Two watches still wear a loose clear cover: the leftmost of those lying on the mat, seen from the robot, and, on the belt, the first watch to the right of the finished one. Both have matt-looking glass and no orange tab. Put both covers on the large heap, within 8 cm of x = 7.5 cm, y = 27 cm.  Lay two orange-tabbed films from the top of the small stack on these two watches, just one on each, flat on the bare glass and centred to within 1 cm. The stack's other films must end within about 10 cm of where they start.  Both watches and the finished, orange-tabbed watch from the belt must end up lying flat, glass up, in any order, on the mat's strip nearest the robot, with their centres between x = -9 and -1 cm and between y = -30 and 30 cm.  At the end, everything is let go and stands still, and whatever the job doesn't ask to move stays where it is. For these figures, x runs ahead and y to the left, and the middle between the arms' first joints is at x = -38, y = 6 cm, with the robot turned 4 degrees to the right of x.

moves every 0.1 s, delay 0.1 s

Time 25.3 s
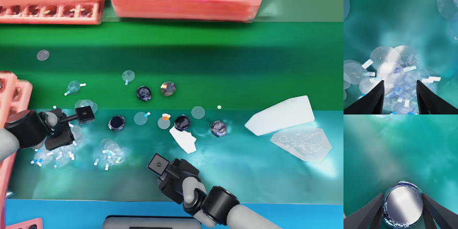C571 R491695271448579531552501585046e571613207 L419691297500600499543499410038e386600233

R499502501 L496502502
R499502502 L496502503
R498502501 L496503503501499500500
R498503501 L495503503
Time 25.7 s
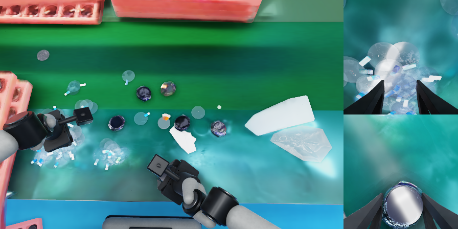C571 R491696271448579531552501585046e571613207 L418692296500600499544499410038e385601232

R499503501 L495503503502498500500
R499503501 L495504503
R499502501 L495504502
R499502501 L496503502
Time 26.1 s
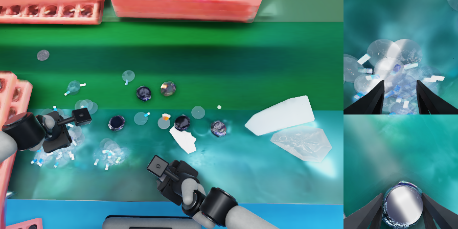C571 R491697271448579531552501585046e571614207 L417694295500600499545499411038e385602232

R499502502 L495503503502499500500
R499503501 L495503503502498500500
R499503501 L495504503
R499503501 L495504503
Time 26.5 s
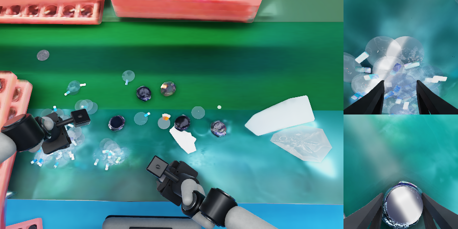C571 R491697270448579531552501585046e571614207 L415695295501600499547499412038e384602231

R499502502 L496502503
R499501502e499497503 L496500504
R499501502e499497503 L498499505
R500500503 L498499505
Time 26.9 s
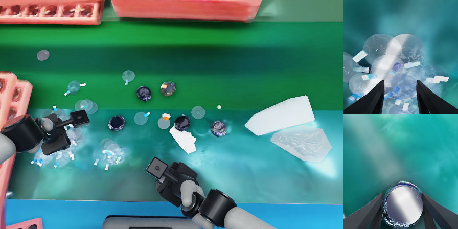C571 R490698270448579531552500586046e570614208 L415696295501600499547499412038e384603231

L498499505
L499499505
L499500503
L499500502
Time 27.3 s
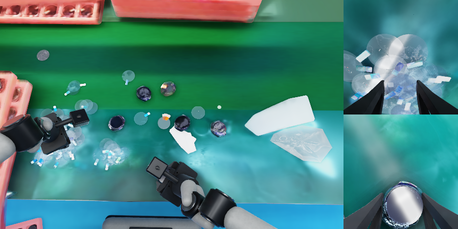C571 R490698270448579531552500586046e570614208 L414696295501600500547500412038e384603231

hold
hold
hold
hold
R500500502500500500523 L500500500500499500514
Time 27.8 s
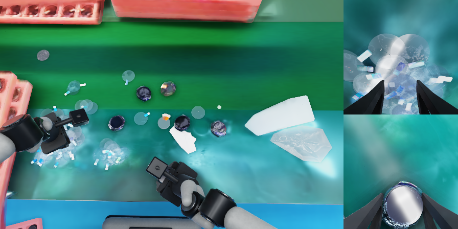C571 R490698270448579531552500586046e570614208 L414696296501600500547500412038e384603231

R500500501500500500523 L501500500500499500508
R500500500500500500516 L500500500
L500500500
hold
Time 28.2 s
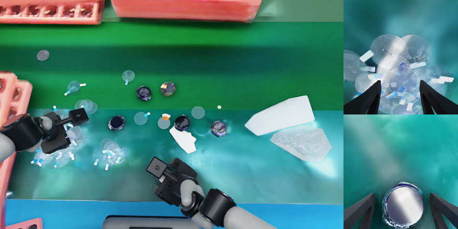C571 R490698270448579531552500586067e570614208 L414696296500600501547500412046e384603231

hold
hold
hold
R500498500 L505496501500500500478
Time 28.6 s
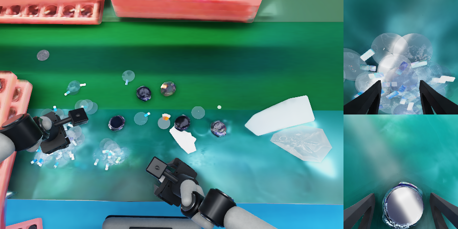C571 R490698270448579531552500586067e570614208 L414696296500600501548501412046e384603231

R500495500 L510492502500500500478
R500493500 L514490502500501499488
R499492499 L516488503
R500494498 L513491502
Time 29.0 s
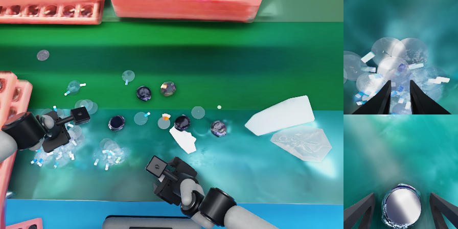C571 R490696271447579532552500586067e570613208 L417693297500600501548501412023e385602232

R501495499 L514494501
R501495499 L516495502
R501493499 L519495503
R500493499 L519495503
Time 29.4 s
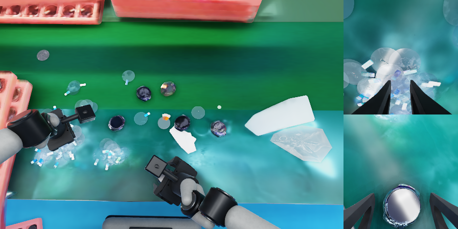C571 R490694271447579531551500586067e571612208 L422691297500600501548501412023e387603234

R501494499 L518495503
R501494499 L518495503
R501493499 L517495504
R501494499e500490502 L513496503
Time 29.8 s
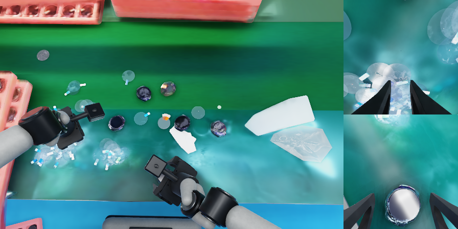C571 R490692270447579531551501586067e571610208 L428690298501600500547500412023e390604236

R504493501e501488502 L513498503
R507491503 L514498504
R509491504 L517499505
R509490503 L516499505
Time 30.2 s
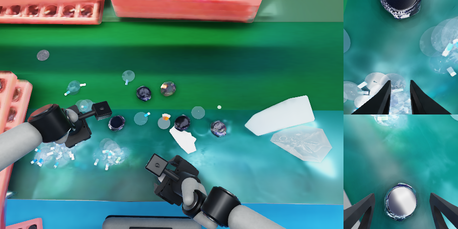C571 R492690271448580532552500585067e571607208 L432690299501600500547499412023e392605238

R506488502 L516499505
R506488502 L516499504
R506488502 L516499504
R504490502 L513499504e512497507
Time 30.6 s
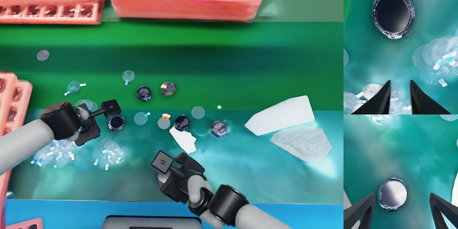C571 R495686272449580532552499585067e572602207 L439689300501600500547499412023e397606241

R507493503 L512499505e512496507
R510496503e500487499 L514499504
R514498504e500486498 L518498505
R516499505 L517499504
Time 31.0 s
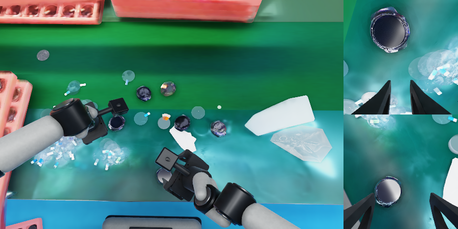C571 R499684274448579532552499586067e573599206 L445690301501600500547499412023e401606243

R515499505 L515499504
R515500505 L515499505
R516499506 L516499505
R513499505 L513499505e514496506
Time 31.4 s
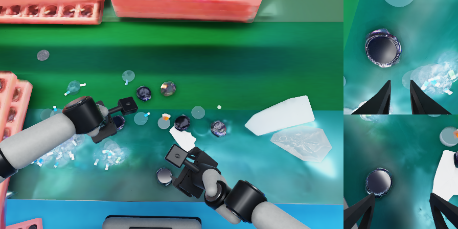C571 R504685276448579532552500585067e573596205 L450689302501600499548499412023e406607245

R513499505 L513499505e514494506
R514498505 L514499504
R516498505 L518498505
R516499506 L518499503
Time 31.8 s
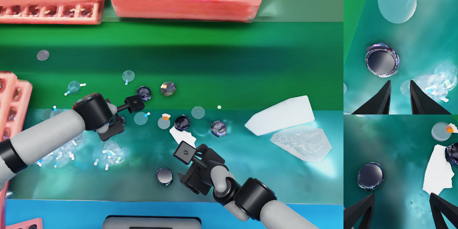C571 R509684277448579532552501585067e574594204 L455690303501600500548499412023e411606247

R515499506 L516499504
R516499505 L515499504
R516499505 L516499505
R514499505 L514499504e516494504
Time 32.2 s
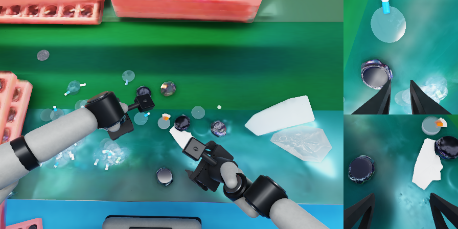C571 R514684280448579532552501585067e574593203 L461689304501600500548499412023e416606249

R513499505 L514499503e517493504
R514499504 L515498504
R516499505 L518498505
R516500505 L517499504
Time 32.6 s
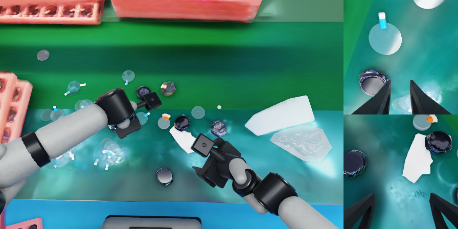C571 R519684282448579532552500585067e574592203 L466690305501600499548499412023e422605250

R515500505 L516499504
R515499505 L517499504
R516499504 L518499504e521494502
R514500503 L516499502e519493502
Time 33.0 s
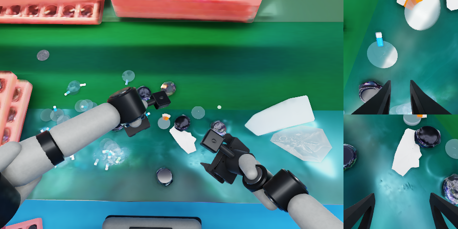C571 R524683284448579532552500585067e574591202 L472690306500600500548500412023e428605251

R511501502 L516498503
R508501501 L516498504
R508500502 L517500503
R508500502 L516500503
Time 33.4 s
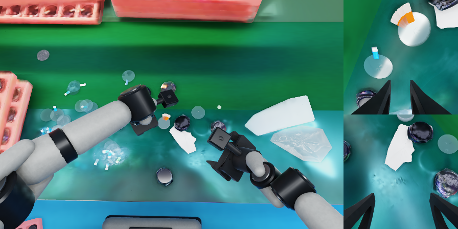C571 R528683285448579532552500585067e575591202 L477690307500600500548500412023e435603251

R508500501 L516499503
R507500501 L515499502
R507500500 L514499502
R506500501 L513499501e518495498
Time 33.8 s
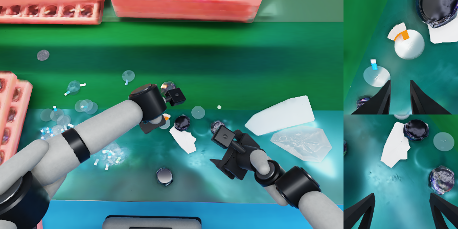C571 R530683286448579532553500585067e575591202 L482689308500600501548500412023e441603250

R506500500 L511500502e517495498
R505501500 L510499502
R504501499 L508498502
R503500499 L508500501
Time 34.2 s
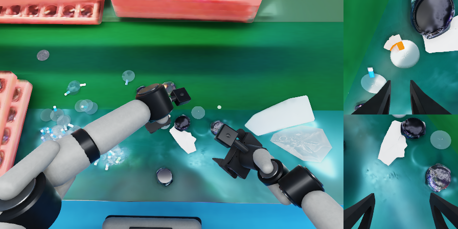C571 R531683287448579532553500585067e575591202 L484690309500600500548500412023e445602250

R501500499 L506501501
L507502501
L508502500
L507503500
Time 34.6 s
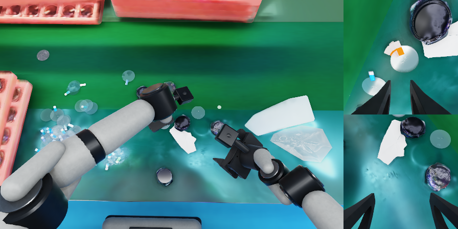C571 R532683287448579532552500585067e575591202 L486690310500600501548501412023e448601249

L508502500
L507502500
L508502499
L507503499
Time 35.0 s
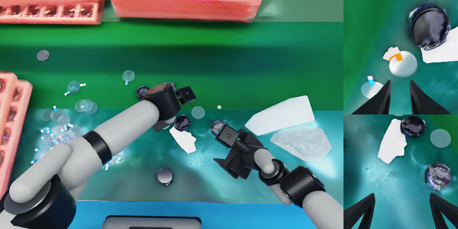C571 R532683287448579532552500585067e575590202 L488691310500600501548501412023e452601248

L507503500e514499496
L507503500e515499496
L508501500
L507500499
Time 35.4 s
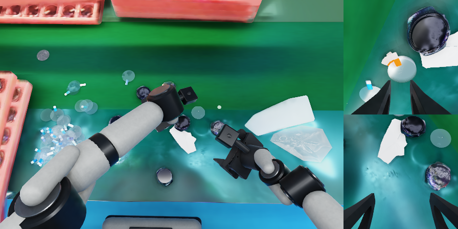C571 R532683287448579532552500585067e575590202 L490692310500600501548501412023e455601247

L504501499
L502501499
L502501499
hold
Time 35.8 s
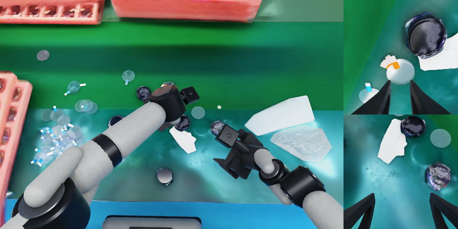C571 R532683287448579532552500585067e575590202 L490692310500600501548501412023e457601247

hold
L501502500
L501504499
L501505499
L500506500
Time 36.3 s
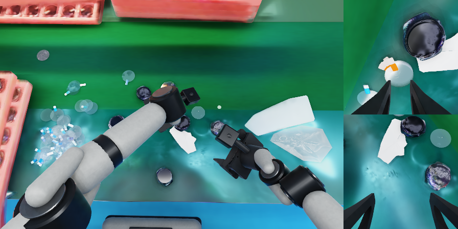C571 R532683287448579532552500585067e575590202 L491693310501600500548500412023e457601247

L500505500
L501505499
L501505500
L500506500e497509501
